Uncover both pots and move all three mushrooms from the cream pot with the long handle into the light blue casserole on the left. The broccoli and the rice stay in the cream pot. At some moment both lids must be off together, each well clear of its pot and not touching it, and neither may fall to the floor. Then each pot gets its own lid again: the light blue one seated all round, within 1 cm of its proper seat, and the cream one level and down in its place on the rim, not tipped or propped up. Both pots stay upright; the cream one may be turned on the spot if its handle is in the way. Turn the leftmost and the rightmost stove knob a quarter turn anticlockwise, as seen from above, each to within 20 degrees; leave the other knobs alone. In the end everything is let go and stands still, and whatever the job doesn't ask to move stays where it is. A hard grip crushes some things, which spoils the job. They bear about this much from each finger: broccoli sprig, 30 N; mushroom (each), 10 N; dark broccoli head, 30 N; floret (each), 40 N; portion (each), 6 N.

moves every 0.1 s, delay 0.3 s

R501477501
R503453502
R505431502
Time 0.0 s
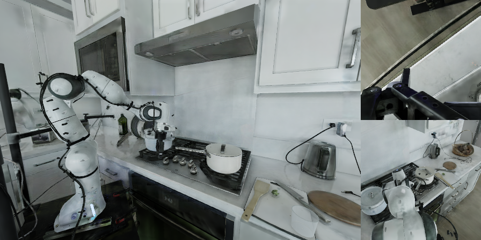C510 R467594446491597477469519593087e372488411

R506417502
R514417501
R521421500502501501500
R537434498506507499500
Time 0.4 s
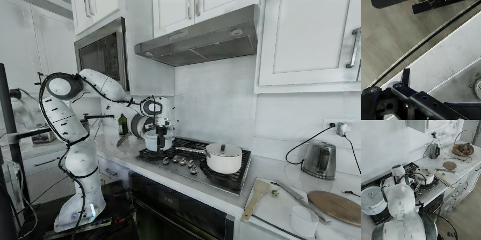C510 R469584447491597476469520593087e371488410

R551445495510514498500
R564460492512518497500
R572471491513520497500
R577478492512520497500
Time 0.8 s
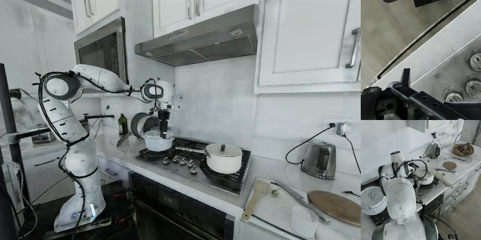C510 R476561447495598480473518595087e371488410

R580482495512520496500
R559488498509515498500
R537492501505509499500
R518495504502505500500
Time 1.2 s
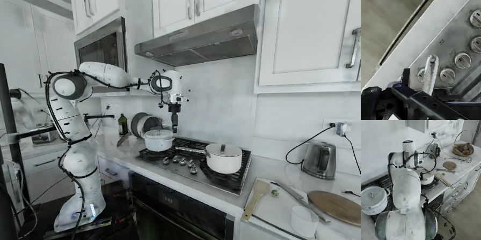C510 R498551443499600496494504600087e382488413

R508495505501503500500
R503495504
R502495504
R501497503
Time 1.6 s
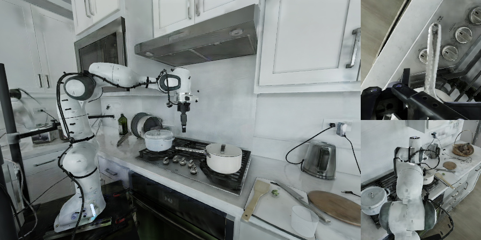C510 R507550442500600499501501600087e390489415

hold
hold
R498501499
hold
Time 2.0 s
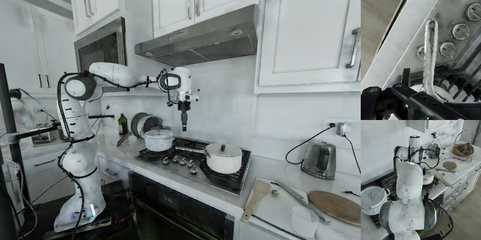C510 R508549443501600500502500600087e390489415

hold
hold
hold
hold
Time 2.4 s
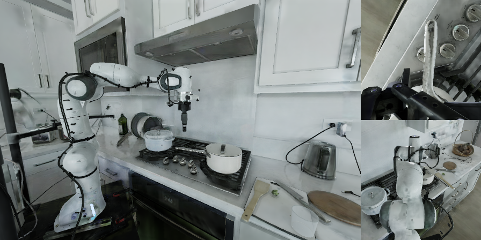C510 R508549443500600500502500600087e391489415

R500518497500501500468
R500536495500501500468
R500553493501502500470
R501562492501502499479
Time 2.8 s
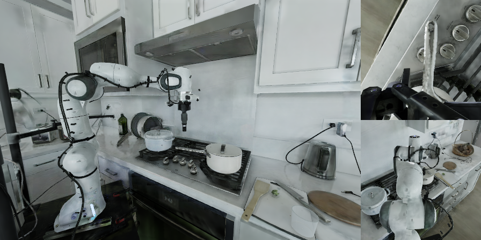C510 R508549443500600500503500600085e391489415

R500560492501502498489
R499554493
R498543495
R498535497
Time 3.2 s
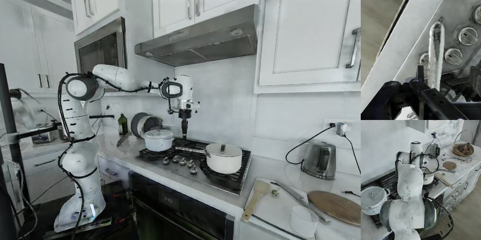C510 R508562442498600499504501600056e392489415

R499522498
R499513499
R500506499
R500503499
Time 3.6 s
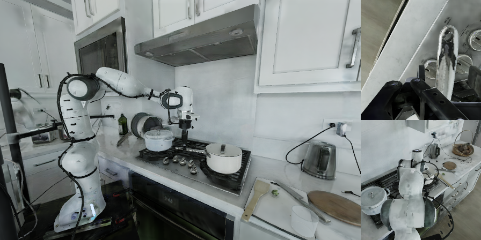C510 R508576440498600499505501600055e392489415

R500503499
R500503499
R499502499
R497501499
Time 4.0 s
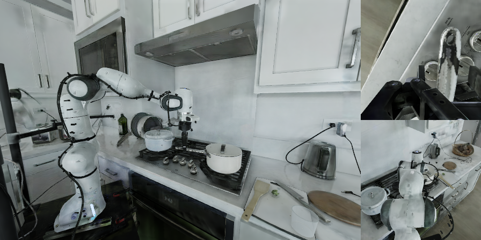C510 R508577440498600500505501600055e393489415

R497499500
R497498500
R498498501
hold
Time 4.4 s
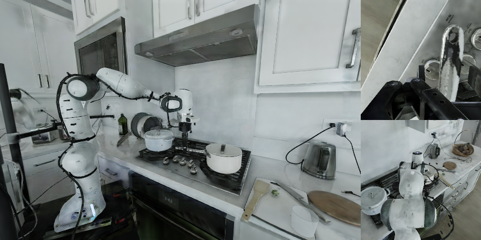C510 R508578440500600500505500600055e392489415

hold
hold
hold
hold
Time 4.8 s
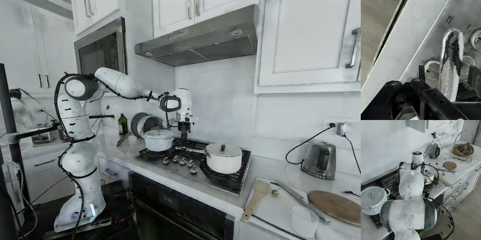C510 R508577440500600500505500600055e391489415

R501501500500500501460
R501501500500500501460
R501501500500500501460
R501501500500500501460
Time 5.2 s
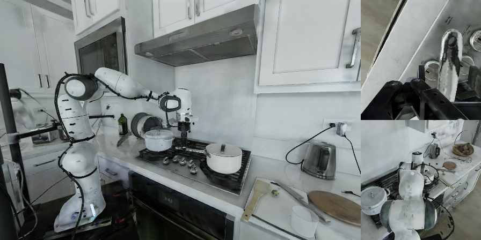C510 R507577440500600500505500600053e391489415

R501501500500500501465
R501500500499500501475
R501500499499500501476
R501500499499500501476
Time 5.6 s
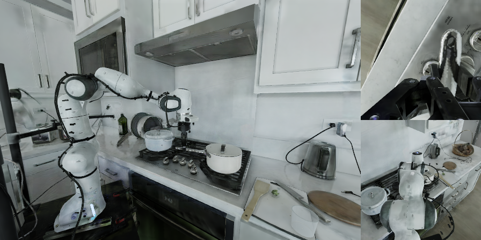C510 R507577440500600501505499600024e391489415

R501500499499500501476
hold
hold
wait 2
R502501510500506500490
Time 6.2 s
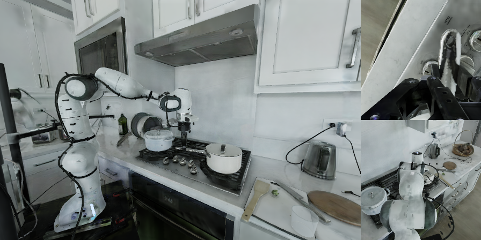C510 R507577440500600501505499600024e391489415

R504501522500511500490
R506501532500517500490
R508501538500519500490
R511501540500520499490
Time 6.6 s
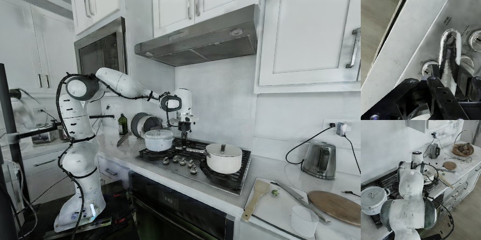C510 R508577442499600500508500600024e392489416

R513501541500519499490
R517501542500519499490
R519502542500518499490
R520502542500518499490
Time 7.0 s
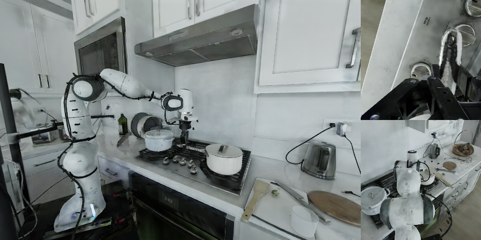C510 R509577451499600500525500597024e395490418

R521502540500518500490
R516502529500512500490
R511502519500507500490
R506502511
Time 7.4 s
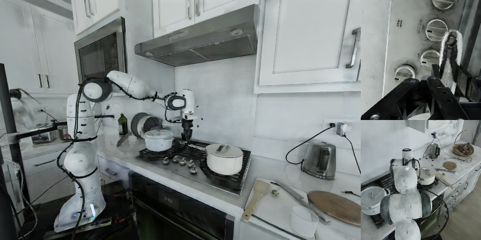C510 R514577463499600500546500589024e402492422

R504502506
R502501504
R502501504
R501501504
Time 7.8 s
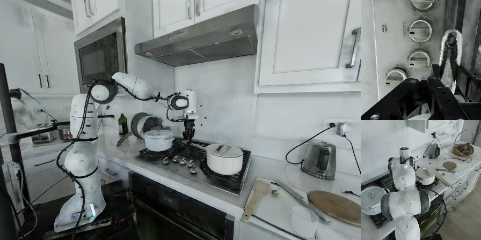C510 R516577467499600500552501585024e406493424

R501501504
R501501503
R501501503
R501498503500499499516
R501494503500499499516
R501478498500498499516
R501462492500498499511
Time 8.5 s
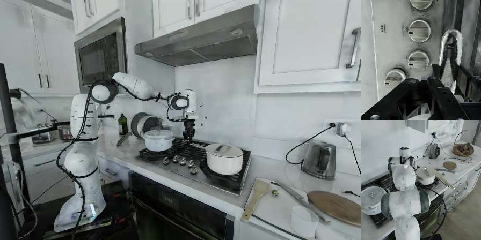C510 R516577467499600500552501585024e406493424

R501460472500485498500
R500463454500472497500
R498474438500462496500
R495482430499458496500
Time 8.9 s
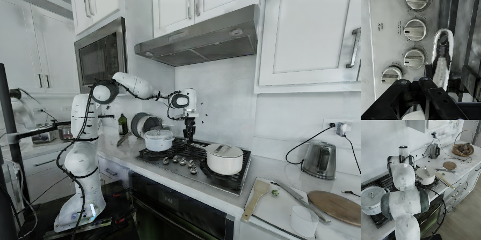C510 R518572468500600500548500588040e406493423

R492496434500456496500
R491507442500455495500
R491520458501454496500
R491528470501454497500
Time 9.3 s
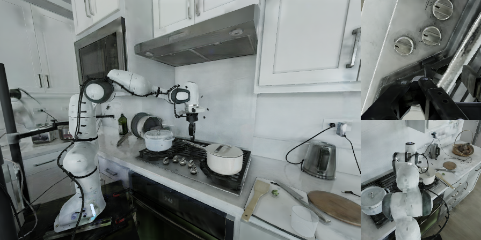C510 R521566451503600500509500600040e403492420

R492536482500454497500
R494542488500455497500
R496549494500455498500
R498554497500456498500
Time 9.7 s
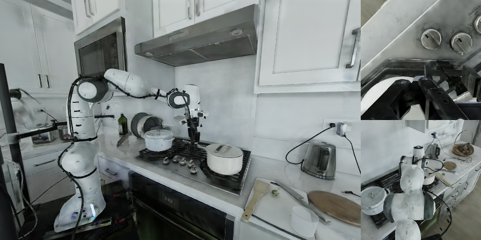C510 R522573441504600500468501595040e401491418

R499552498501464498500
R499548498501473498500
R498529497502484498500
R497512496502492498500
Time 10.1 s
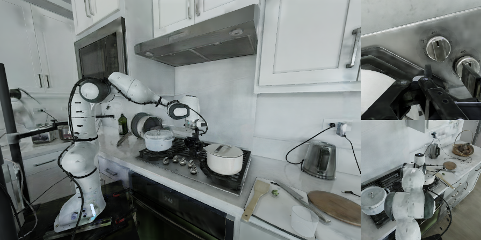C510 R522589440505600500428503570040e404492418

R497498496502496498500
R496492496502499498500
R496491496503500498500
R496491496503500498500
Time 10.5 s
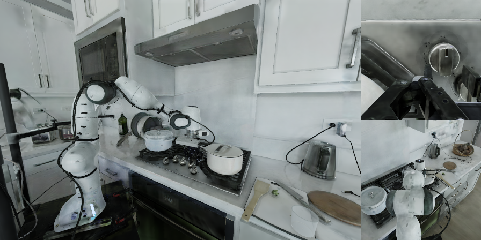C510 R523600440504600500417503556040e409494419

R495492495
R494494496
R494497498
R496500500
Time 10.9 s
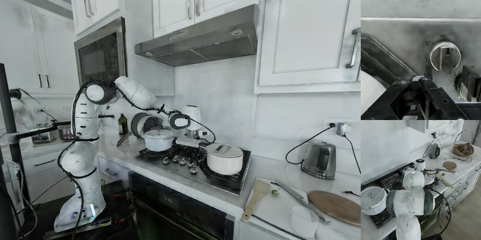C510 R523599440505600502416503555040e408494419

R498501500
hold
R501501501
R502501501
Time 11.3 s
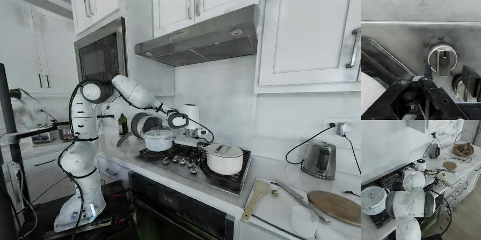C510 R522598439506600503417503555040e406493418

R502501501
R502501501
R502501501
R502501501
R502501501
R502501501
R502501501
R502501501
R502501500
R502500500
R502500500
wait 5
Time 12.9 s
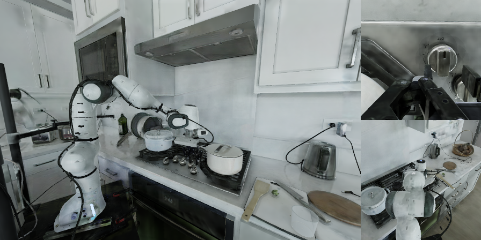C510 R522599439506600503416503555040e406493418

hold
R499505500
R499509499
R500514499
R500517499
R500518500
R499519500
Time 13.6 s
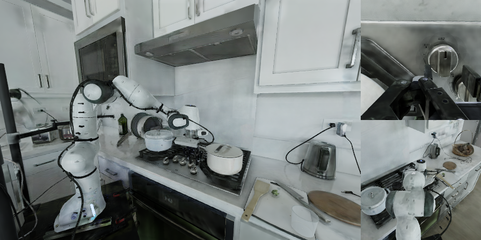C510 R522600439506600503417503555040e407493418

R498513500
R497508499
R496503499
R496501499
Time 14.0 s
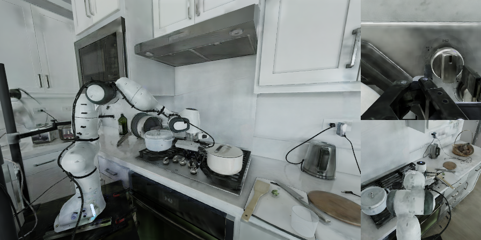C510 R523604439505600503417503555040e409494419

R496501499
R496501499
R496500499
R496499499
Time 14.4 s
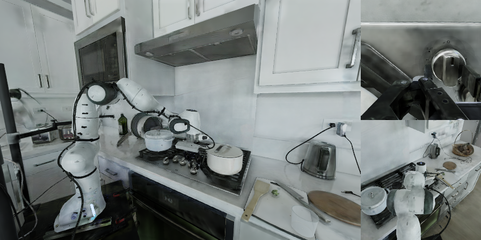C510 R523606439505600503417503555040e410494419

R496498499
R497497500
R498497500
R499498500
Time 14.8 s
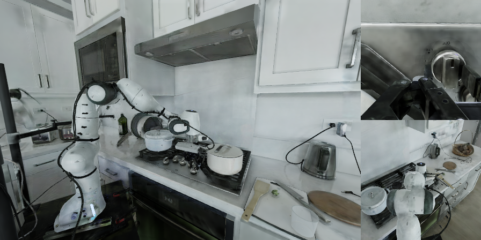C510 R523607439506600503417503555040e410494419

hold
hold
hold
hold
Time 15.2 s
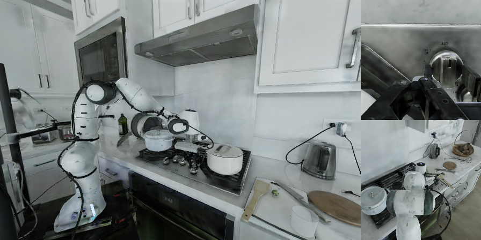C510 R522606439506600503417503555040e409494419

R500500500500500500460
R500500500500500500460
R500500500500500500462
R500500500500500500471
R500500500500500500480
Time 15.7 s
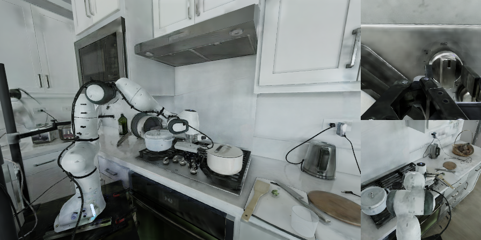C510 R522606439506600503417503555034e409494419

R501500500499500500484
R501500500499501500484
R501500500499501500484
hold
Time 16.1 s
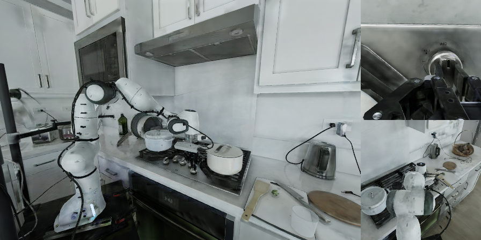C510 R522606439506600503416503555016e409494419

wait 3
R501500500498482499490
R501500499497464499490
R501500499496449499490
R501500499496442499490
R501500499496439499490
R501500499496437499490
R501500499496437499490
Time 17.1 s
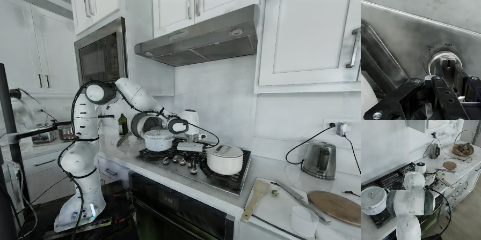C510 R522606439506600502402506518016e409494419

R501500499496436499490
R501500499496436499490
R501500499496436499490
R501500499497454500490
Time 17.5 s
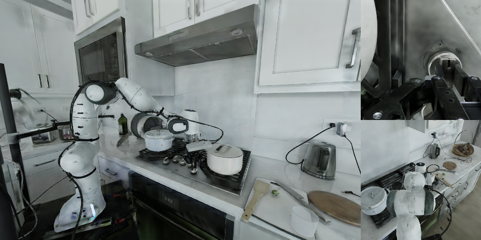C510 R522606440507600502410507457016e409494418

R501500499498473501490
R501500499499486501490
R501500499499492501490
R501500499499494501490
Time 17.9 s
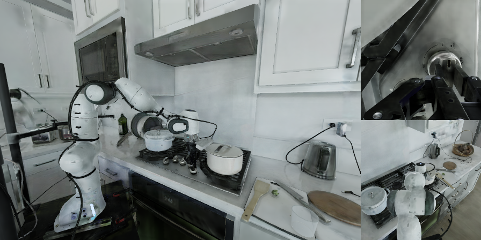C510 R522606440507600503439507421016e409494418

R501500499499495501490
R501500499499496501490
R501500499500496501490
R501500499500497501490
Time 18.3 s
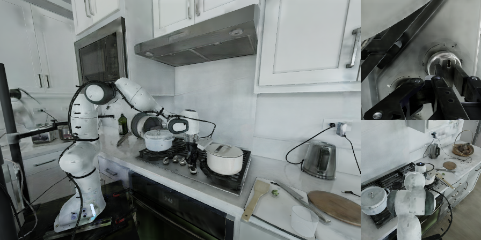C510 R522606440507600503444506417016e409494418

hold
hold
hold
hold
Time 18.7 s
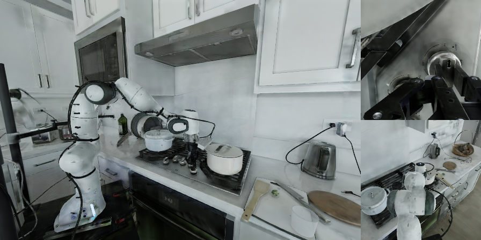C510 R522606440507600503447506416016e409494418

hold
hold
hold
hold
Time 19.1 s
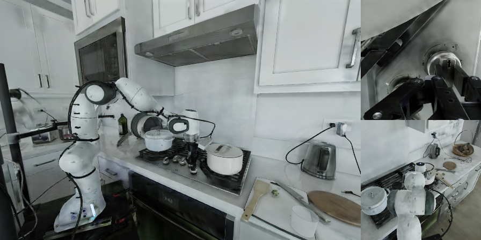C510 R522606440506600502447506415016e409494418

hold
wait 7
R501495498503502500520
R500490498505504500520
R497485497506506500520
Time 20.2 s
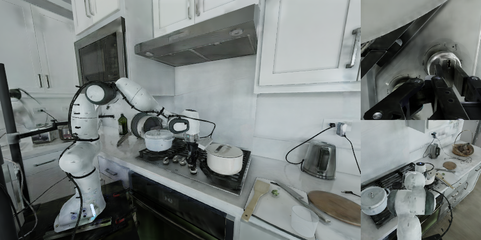C510 R522606440506600503447505415016e409494418

R491482499507508500513
R470481504506518501505
R452479508504528502500
R436481516502539502500
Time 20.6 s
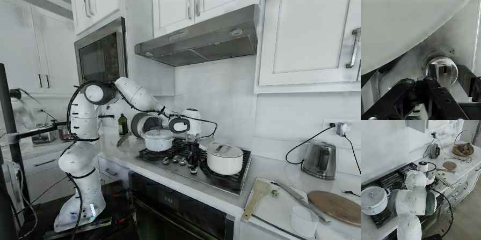C510 R524604438507600506443509418034e409494417

R426482523500545502500
R422487534498548503500
R421491538496549503500
R426496540496549502500
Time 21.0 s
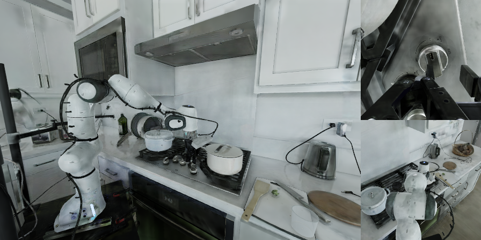C510 R517598438507599509422511438036e401491416

R431500540496550501500
R437504539498550499500
R441507539499551499500
R444509540499551498500
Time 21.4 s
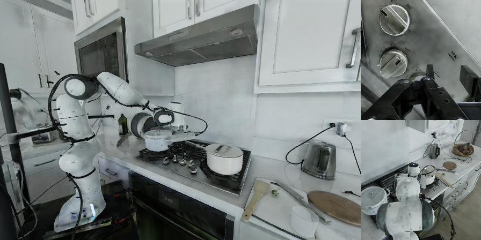C510 R499595450506600504402507483036e387488417

R446510541500551497500
R460508529500536496500
R473506515500521496500
R485503503501510497500
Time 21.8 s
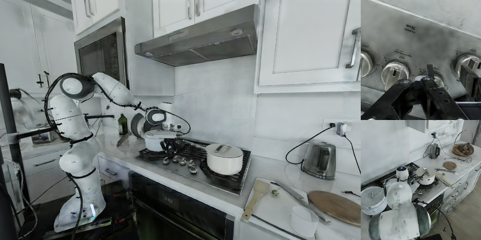C510 R484596464505600500406505533036e379488418

R490503497501506497500
R491503498501504497500
R491503498500503497500
R491502498
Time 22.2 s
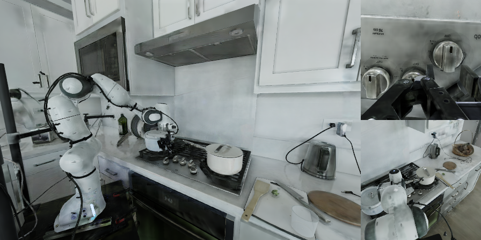C510 R478597470506600498415506553036e375488419

R492500500
R495499501
R498499501
hold
